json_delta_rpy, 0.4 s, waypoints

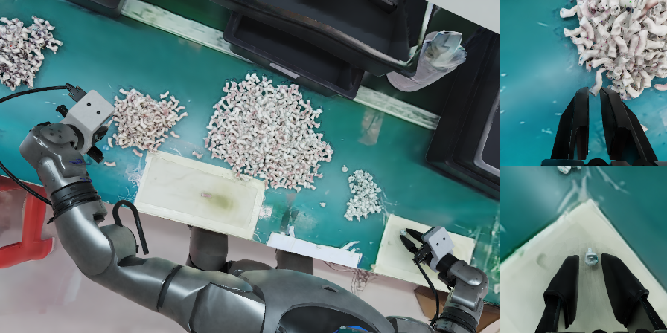R 150 -338 13, 34 40 -85, 76 -65 0, 20. L 195 415 40, 37 -18 -91, -43 -90 0, 10. Camera 162 241 735, 6 -20 -98, 27 -94 20

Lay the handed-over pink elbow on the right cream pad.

{"right": {"position": {"x": -2.2, "y": 32.0, "z": 32.2}, "rotation": {"roll": -0.4, "pitch": -2.1, "yaw": 4.9}}, "left": {"position": {"x": -26.3, "y": -34.9, "z": 8.6}, "rotation": {"roll": -6.6, "pitch": 4.4, "yaw": -6.8}, "grip": 0.00}}
